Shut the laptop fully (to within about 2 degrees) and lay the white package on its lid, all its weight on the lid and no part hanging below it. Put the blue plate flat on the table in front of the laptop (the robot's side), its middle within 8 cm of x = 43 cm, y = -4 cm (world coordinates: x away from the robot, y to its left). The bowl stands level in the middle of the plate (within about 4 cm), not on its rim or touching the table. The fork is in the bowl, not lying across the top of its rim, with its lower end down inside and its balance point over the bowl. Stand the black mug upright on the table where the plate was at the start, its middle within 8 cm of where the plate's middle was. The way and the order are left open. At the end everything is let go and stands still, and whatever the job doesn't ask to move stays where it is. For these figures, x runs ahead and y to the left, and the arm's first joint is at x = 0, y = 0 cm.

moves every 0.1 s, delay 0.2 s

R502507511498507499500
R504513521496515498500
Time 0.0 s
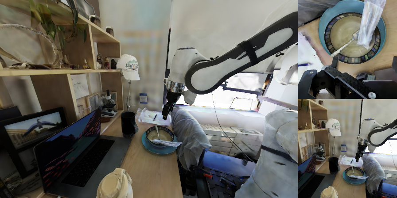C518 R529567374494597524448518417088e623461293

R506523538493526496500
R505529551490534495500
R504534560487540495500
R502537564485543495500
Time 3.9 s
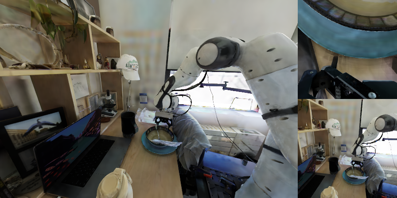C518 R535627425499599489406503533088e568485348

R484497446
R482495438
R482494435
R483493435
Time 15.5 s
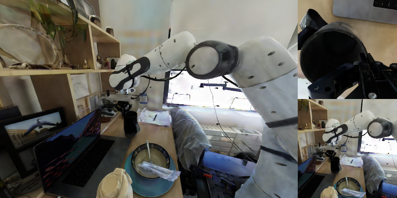C518 R461587408500600500400500502006e553489335

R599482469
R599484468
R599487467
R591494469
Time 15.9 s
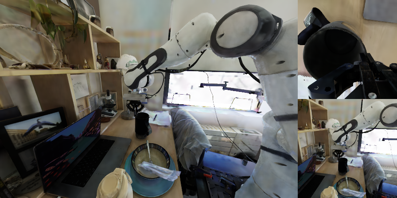C518 R484584404500600500400500503005e567475328

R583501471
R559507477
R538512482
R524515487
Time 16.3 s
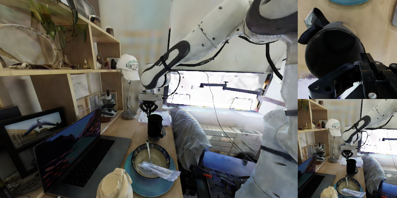C518 R505583399499600500400499503005e580466322

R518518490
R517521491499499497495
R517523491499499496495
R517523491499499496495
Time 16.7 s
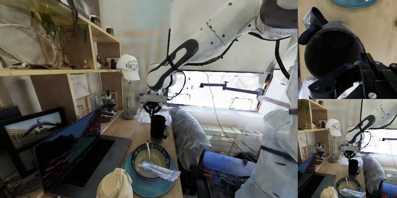C518 R507583398497600501400497503005e584464320

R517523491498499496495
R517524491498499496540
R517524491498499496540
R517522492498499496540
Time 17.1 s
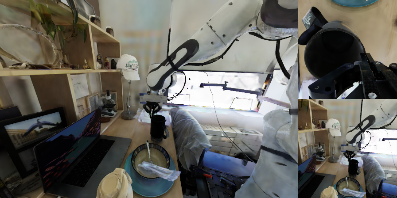C518 R507583398497600501400496503007e584464320

R510511497500499497531
R505499502501499499522
R501492504501500500512
R500491503
